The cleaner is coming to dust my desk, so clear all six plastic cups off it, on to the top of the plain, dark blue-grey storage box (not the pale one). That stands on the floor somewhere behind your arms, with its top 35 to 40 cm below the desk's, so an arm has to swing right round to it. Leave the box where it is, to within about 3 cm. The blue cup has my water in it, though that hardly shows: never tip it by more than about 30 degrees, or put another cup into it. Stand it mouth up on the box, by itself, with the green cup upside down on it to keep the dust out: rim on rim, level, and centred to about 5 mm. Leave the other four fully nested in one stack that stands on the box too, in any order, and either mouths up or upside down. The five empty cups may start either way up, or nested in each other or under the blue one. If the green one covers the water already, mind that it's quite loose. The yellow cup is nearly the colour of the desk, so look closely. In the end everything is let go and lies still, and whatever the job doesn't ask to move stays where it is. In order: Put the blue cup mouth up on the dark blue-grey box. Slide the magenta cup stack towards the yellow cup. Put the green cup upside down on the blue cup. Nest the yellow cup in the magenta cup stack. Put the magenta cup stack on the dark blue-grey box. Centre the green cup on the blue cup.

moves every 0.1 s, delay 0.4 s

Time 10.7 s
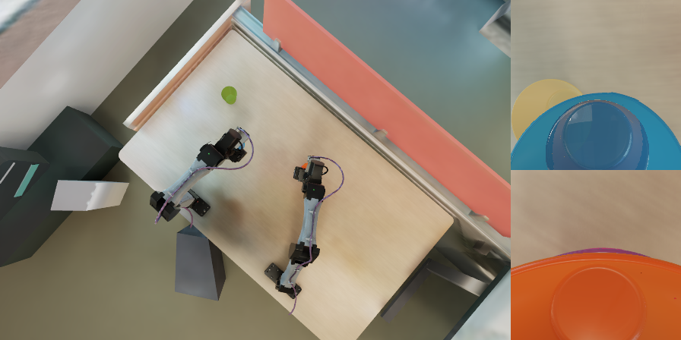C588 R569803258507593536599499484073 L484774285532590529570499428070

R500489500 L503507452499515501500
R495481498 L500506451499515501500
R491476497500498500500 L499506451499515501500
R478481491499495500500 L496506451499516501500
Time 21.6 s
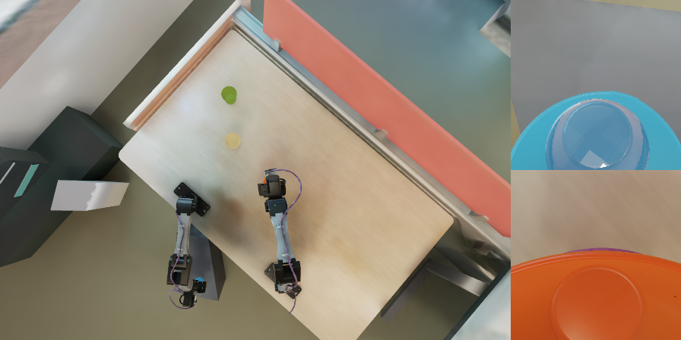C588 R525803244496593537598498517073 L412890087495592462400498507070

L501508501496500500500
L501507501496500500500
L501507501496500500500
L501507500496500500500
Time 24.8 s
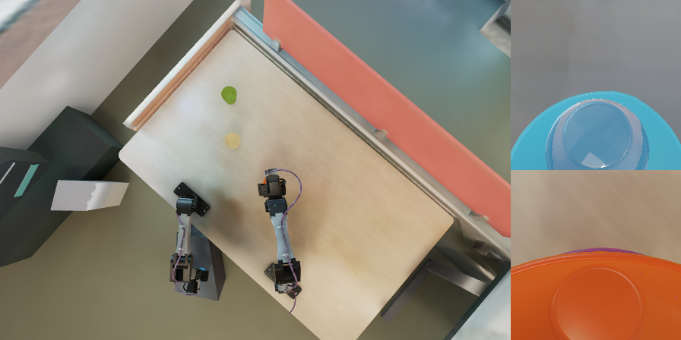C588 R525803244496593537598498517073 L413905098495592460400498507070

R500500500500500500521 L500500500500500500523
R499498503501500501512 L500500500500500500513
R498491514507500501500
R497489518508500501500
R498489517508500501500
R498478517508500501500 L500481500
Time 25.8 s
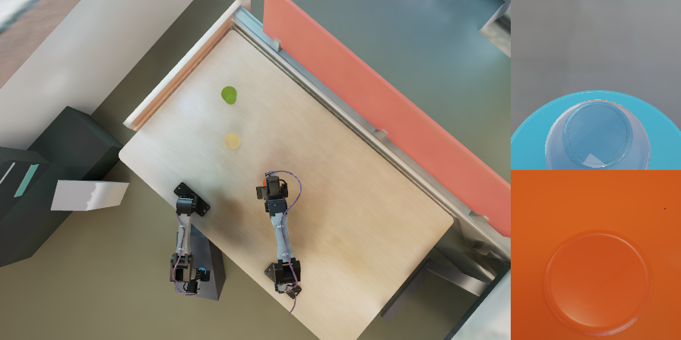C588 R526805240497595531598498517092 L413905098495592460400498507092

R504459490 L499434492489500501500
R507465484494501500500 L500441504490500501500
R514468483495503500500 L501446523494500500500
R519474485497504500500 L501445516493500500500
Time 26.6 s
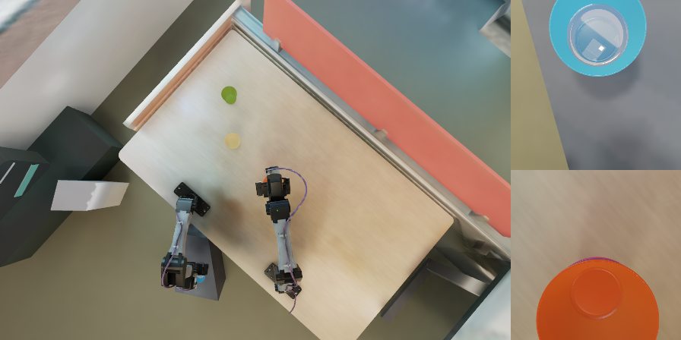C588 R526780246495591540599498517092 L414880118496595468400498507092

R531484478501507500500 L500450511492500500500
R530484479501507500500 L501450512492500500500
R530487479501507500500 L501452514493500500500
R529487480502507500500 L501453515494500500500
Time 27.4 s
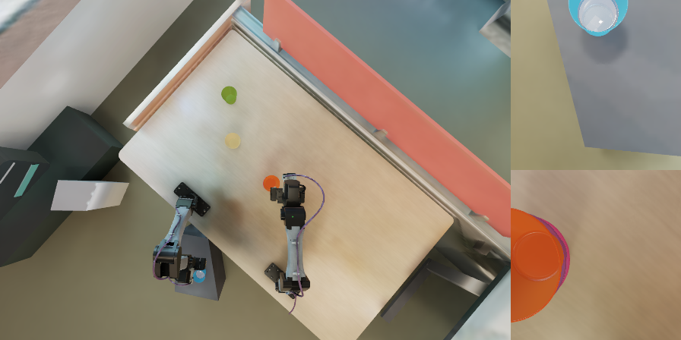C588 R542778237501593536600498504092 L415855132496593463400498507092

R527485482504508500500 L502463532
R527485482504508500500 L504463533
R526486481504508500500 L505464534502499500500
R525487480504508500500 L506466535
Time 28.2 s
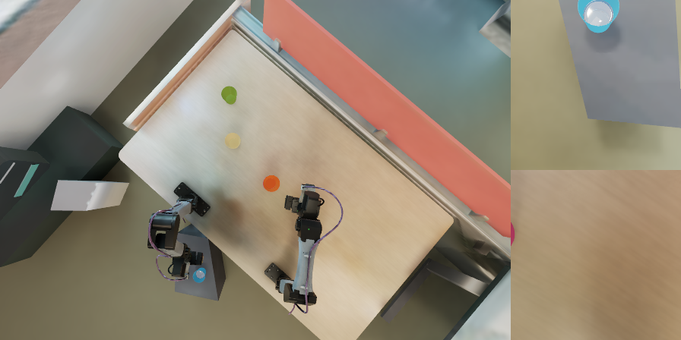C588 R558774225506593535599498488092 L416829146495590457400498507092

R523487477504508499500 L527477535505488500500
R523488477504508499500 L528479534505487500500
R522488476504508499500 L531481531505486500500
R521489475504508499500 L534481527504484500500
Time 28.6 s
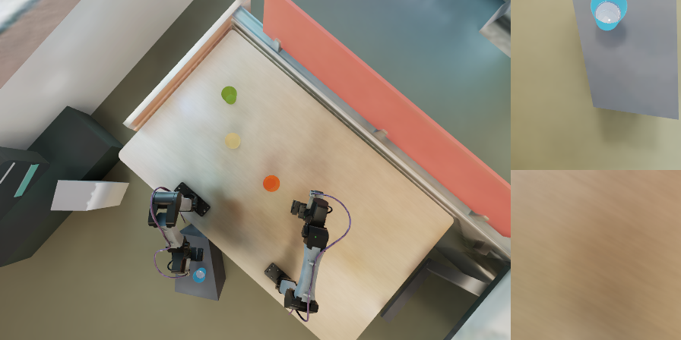C588 R565773219509593535598498481092 L420818153498589455400498501092

R519489475503508499500 L535480523502484500500
R518489474503508499500 L536479518500483499500
R517490473503508499500 L537479516499483499500
R515492474502508499500 L533482514499485499500
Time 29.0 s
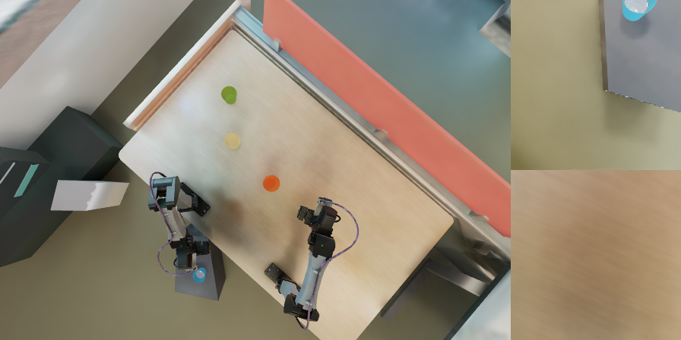C588 R572771212512593535596498472092 L430811162504591458401498485092

R514492473502508499500 L534483515499485499500
R514492473502508499500 L534483516498484498500
R514493470501508500500 L537482518498483498500
R513492469501509500500 L536481519498483498500
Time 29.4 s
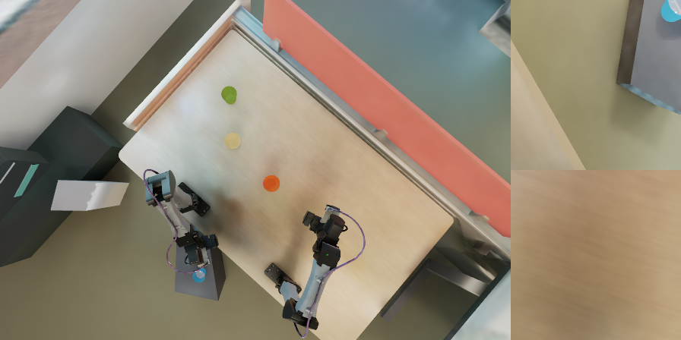C588 R577769205516592536593498464092 L442808168512592462407498465092

R510493469501508500500 L536481521498482498500
R507495469500507500500 L534482523498483497500
R504497474499506501500 L532484526498482497500
R501498480499504501500 L531484528499482497500
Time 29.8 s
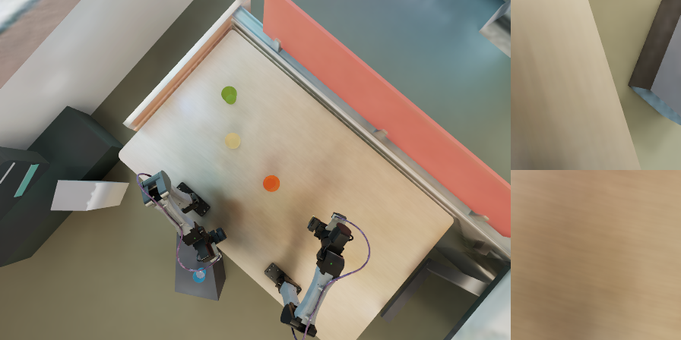C588 R582767198520591536590497457092 L454805173520592466416498445092

R499500486 L530482530499482497500
R498501488 L530481531498482497500
R497500489 L528482534499482497500
R497500489 L525483536499482497500
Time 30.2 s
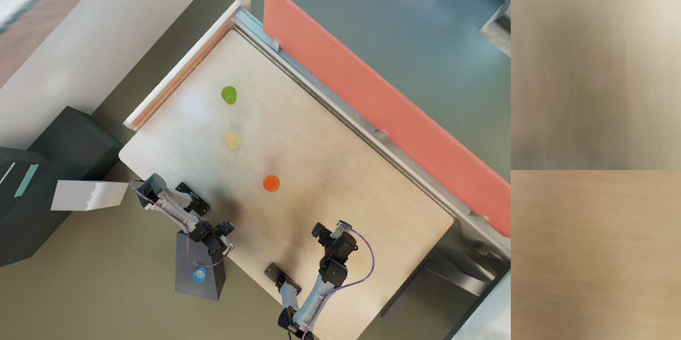C588 R585765192523590536587497451092 L465803181527592471431498428092

R497500489 L519484530499486497500
R497500489 L517484531500486497500
R497499491 L516484533500485497500
R498499495 L515484532500486497500
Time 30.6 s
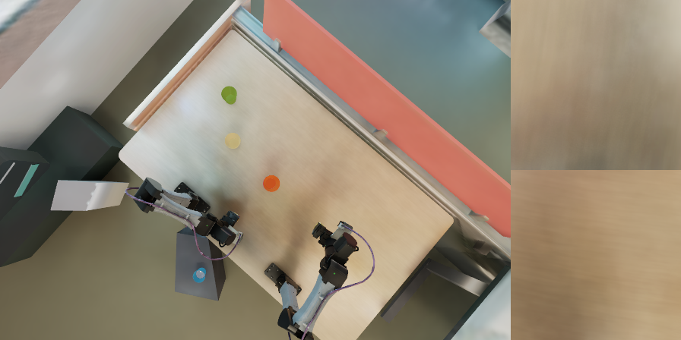C588 R586765191523590536587497450092 L475800192533592478450498414092

R499501498 L513484535500485497500
L511484537500484497500
L510485535500486497500
L508484536500485497500
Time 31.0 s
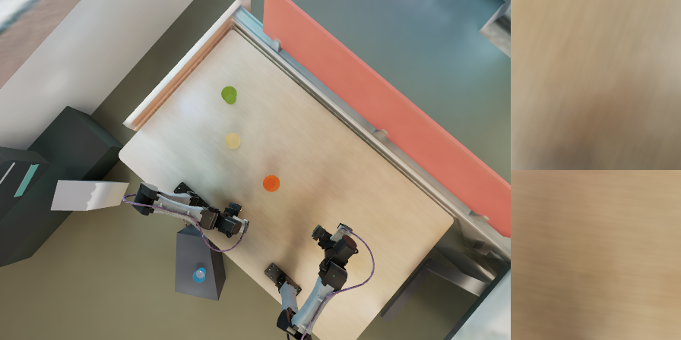C588 R585765189523591535586497450092 L480798203537592485467498406092

L506484538501485498500
L505484535501486498500
L504485536501486498500
L503488539501485498500
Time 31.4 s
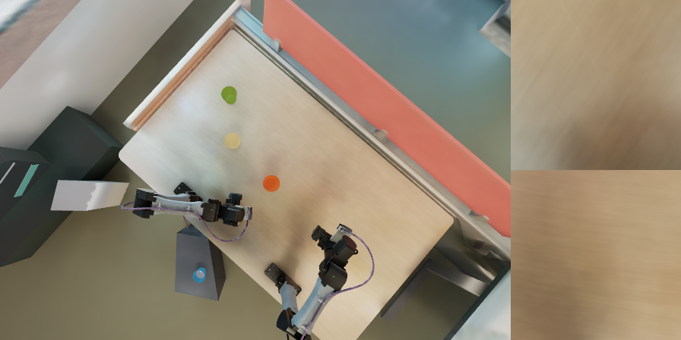C588 R585765188523591535586497449092 L484796215540591492487498401092

L502489539501485499500
L503489539501486499500
L505488540501486499500
L505488541501486498500
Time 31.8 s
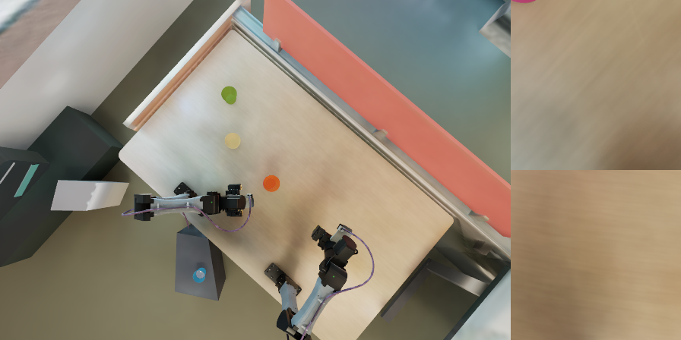C588 R585765188523591535586498449092 L486793227541591500506498400092

L507488542501487498500
L509489541502488498500
L511489542502489497500
L513489542502489497500
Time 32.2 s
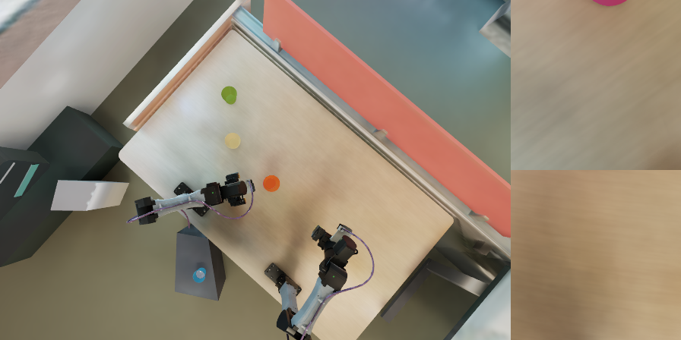C588 R585765188523591535586498449092 L487792240540591508526498403092

L515489545503490496500
L518488545503491495500
L517488547504491495500
L517487548504491495500
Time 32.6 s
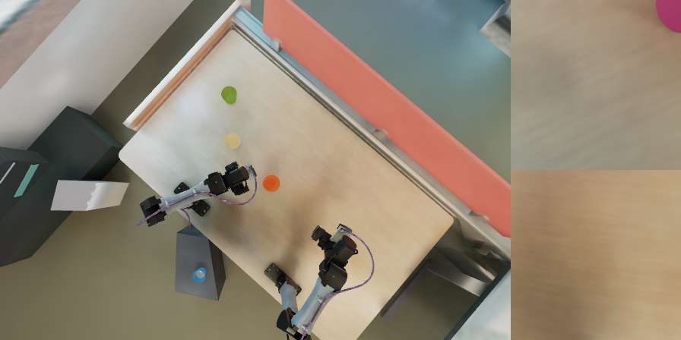C588 R585765188523591535586498449092 L488792253535592514542498409092

L516487549505491494500
L513488550505491495500
L510488550505491495500
L509488550505491495500
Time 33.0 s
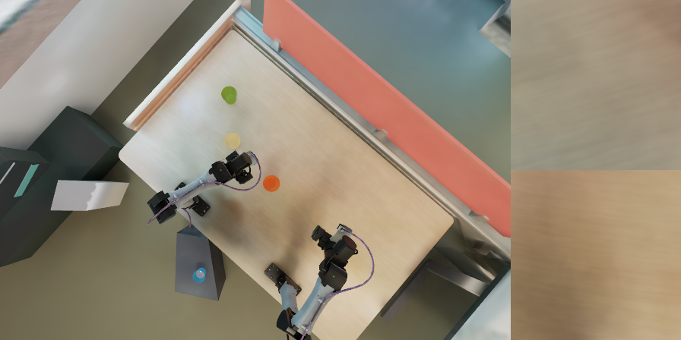C588 R585765188523591535586498449092 L490792267532593518555498416092

L506488551505492495500
L503489551505492496500
L502490550505492496500
L500490550505492497500
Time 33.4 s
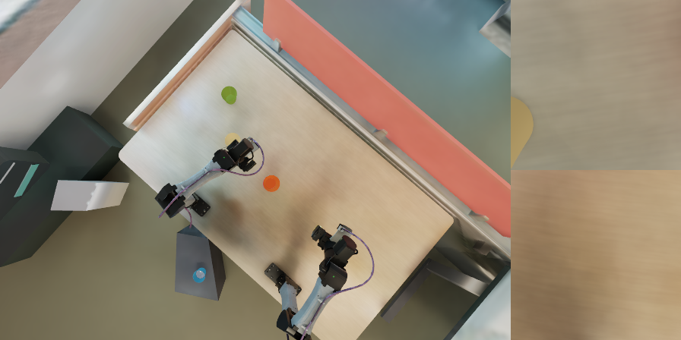C588 R585765188523591535586498449092 L492792281530593522564498424092

L497490549504492497500
L495490549504492497500
L491492547504492498500
L489493545503492499500
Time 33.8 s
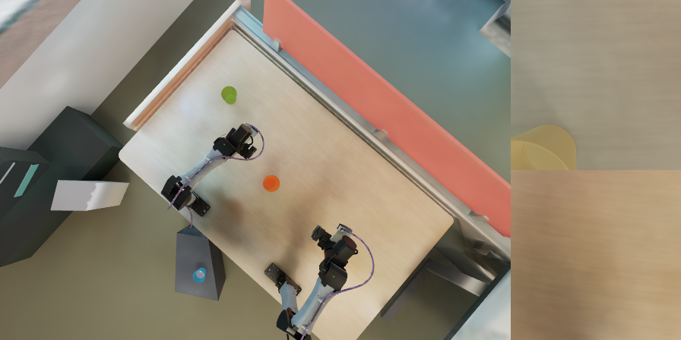C588 R585765188523591535586498449092 L491791295528592526573498432092

L488494543502493499500
L484495542502493500500
L481496540501492500500
L480496538500493501500
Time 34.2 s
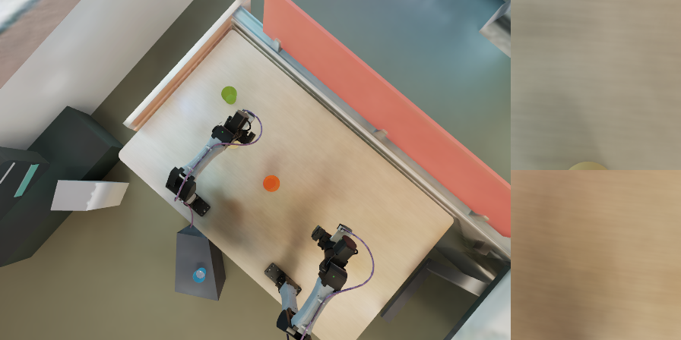C588 R585765188523591535586498449092 L489790310526591531580498440092

L478496538500493501500
L477497536500493501500
L477498531500494501500
L483499522499496501500
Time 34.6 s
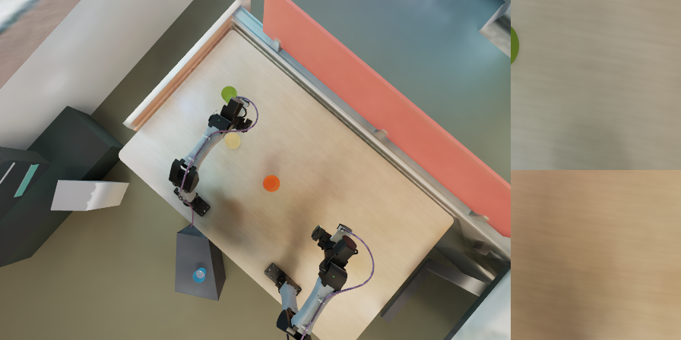C588 R585765188523591535586498449092 L484790325524591535586498449092

L486499518499497501500
L489499515499498501500
L489498514500498501500
L489499513
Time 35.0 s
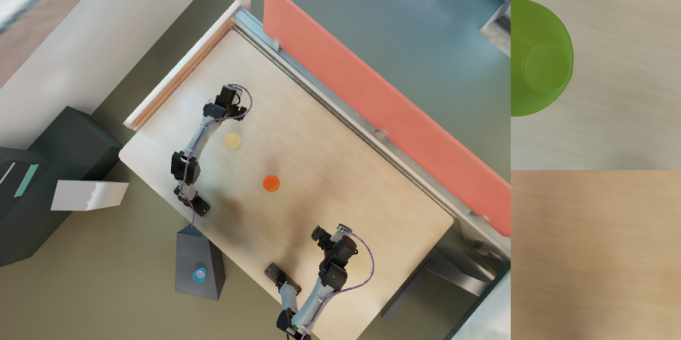C588 R585765188523591535586498449092 L477789337520590538591498458092

L490499510500499501500
L492499509
L493499508500500501500
L494498508500500501500
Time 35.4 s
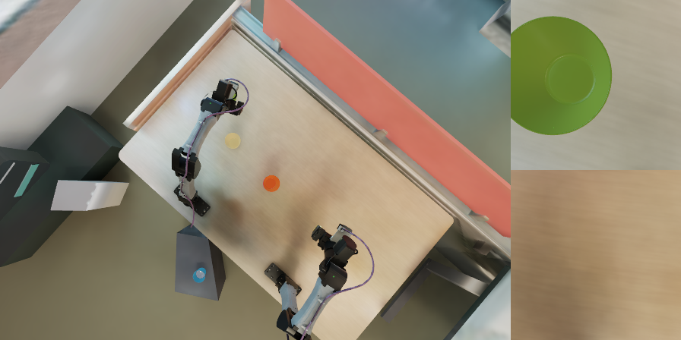C588 R585765188523591535586498449092 L474789342519590538592498461092

L493498509
L493499508500500501500
L495499506
L497499503
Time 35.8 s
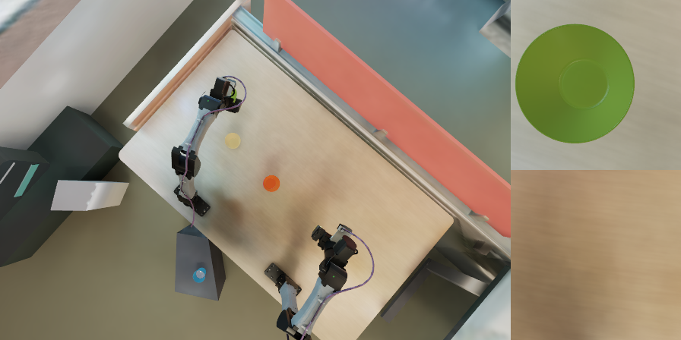C588 R585765188523591535586498449092 L471790344518590539593498463092

L498499502
L499499502
L499499502
L499499502
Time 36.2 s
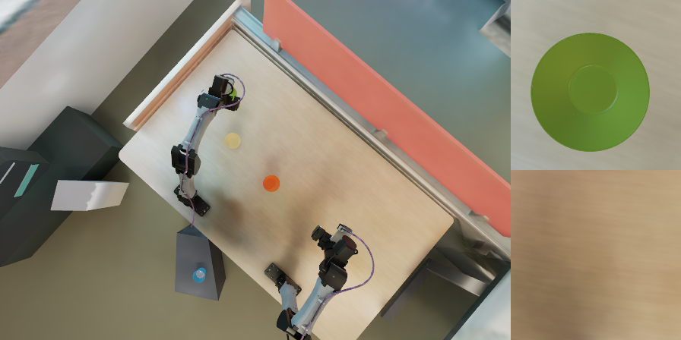C588 R585765188523591535586498449092 L470789346517591539594498465092

hold
hold
hold
hold
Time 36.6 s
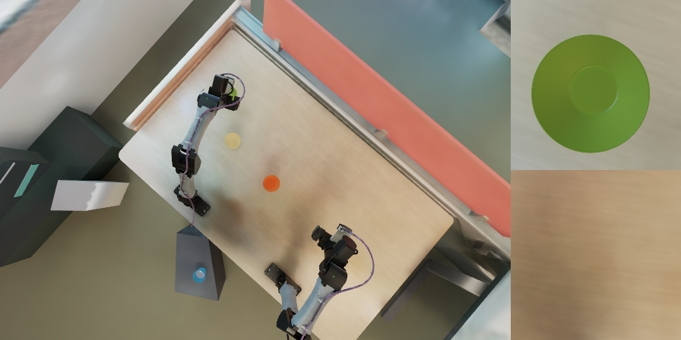C588 R585765189523591535586498449092 L470789346517591539593498464092

hold
hold
L501508506
L502517512
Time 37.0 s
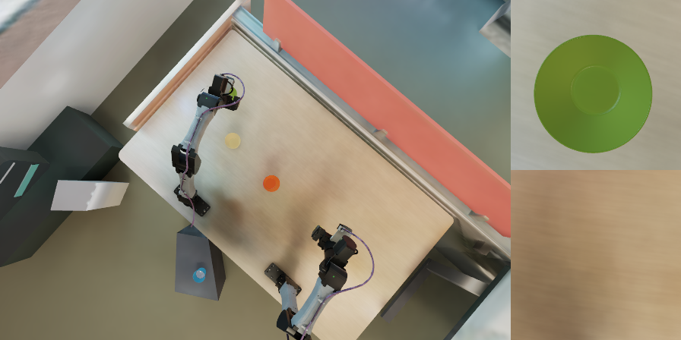C588 R585765189523591535586498449092 L470789347517591539593498464092

L503524516
L504524517
L506516518503500499500
L507507519505500498500
L507499517506500497500
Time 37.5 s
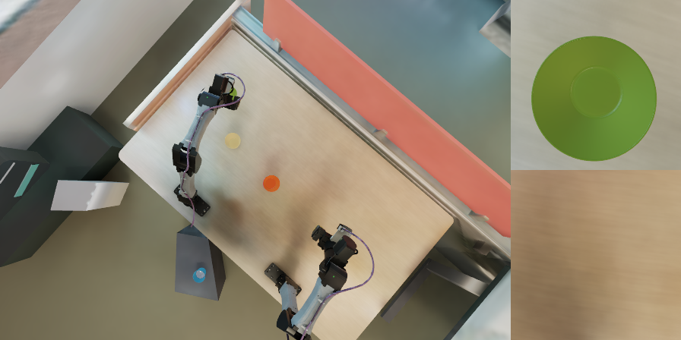C588 R585765189523591535586498449092 L470792348516592537593498464092

L506499515506500497500
L506501514506500498500
L506503514505500498500
L506505514505500498500
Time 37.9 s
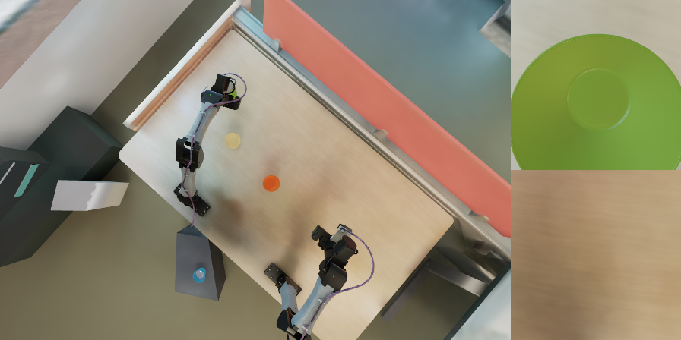C588 R585765189523591535586498449092 L470800350515593534593499464092

L506505514505500498500
L506503514505500498500
L505500513505500498500
L505498511505500498500
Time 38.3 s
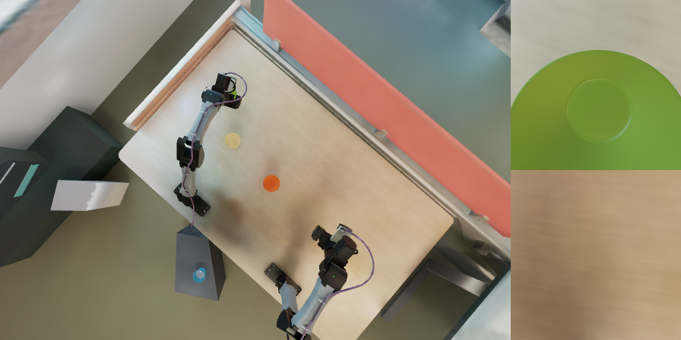C588 R585765189523591535586498449092 L470802351515593535593499464092

L504496510505500498500
L504495510505500498500
L504495509505500498500
L504496509504500498500
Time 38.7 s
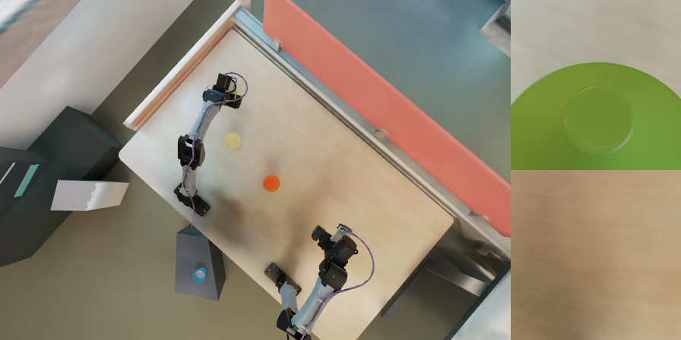C588 R585765189523591535586498449092 L471804353515593535593499464092

L503496508504500498500
L502497505
L502499503
hold
